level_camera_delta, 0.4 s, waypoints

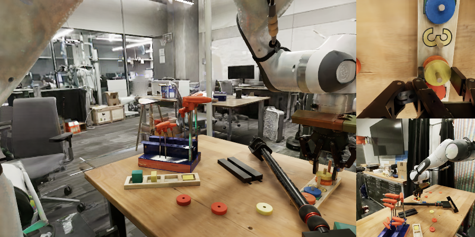R 385 274 530, 0 100 0, -65 0 76, 35. Camera 315, -1 21 98, 100 3 0

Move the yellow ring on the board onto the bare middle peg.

R497459497499500500465
